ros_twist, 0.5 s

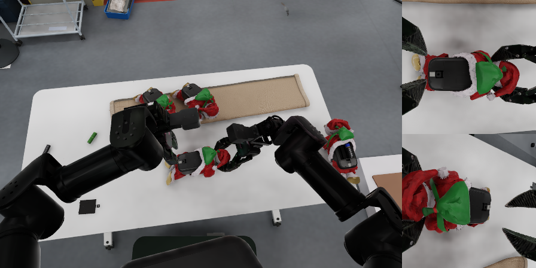R 438 -81 60, -13 63 -76, 98 20 0, 48. L 440 58 123, -4 -25 -97, -99 -10 7, 38. Camera 152 -10 922, 41 -2 -91, -1 -100 1

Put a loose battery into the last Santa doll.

right_twist: {linear: {x: 0.000, y: 0.000, z: 0.083}, angular: {x: 0.00, y: 0.01, z: 0.01}}
right_gripper: {position: 0.005}
left_twist: {linear: {x: 0.012, y: 0.141, z: -0.001}, angular: {x: -0.01, y: -0.02, z: 0.15}}
left_gripper: {position: 0.039}
